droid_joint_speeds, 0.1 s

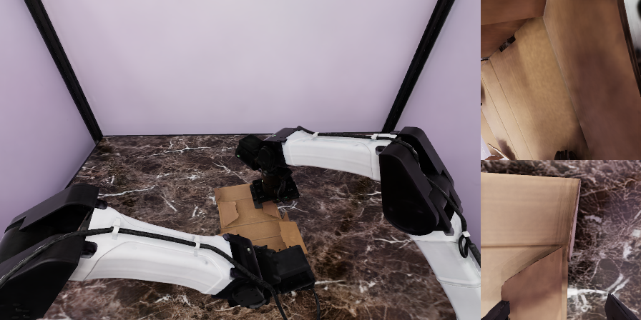R joints 49 136 113 -61 16 33, 376 -91 26, 26 -11 -96, 16 -97 16, 74. L joints -77 127 87 -33 -34 31, 194 -36 14, 59 -12 -79, -77 19 -61, 0. Camera -87 1 580, 76 0 -65, 0 -100 -1

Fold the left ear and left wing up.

[-0.05, -0.12, -0.12, 0.01, -0.01, -0.09, 0.19, 0.00, 0.00, 0.00, 0.00, 0.00, 0.00, 1.00]
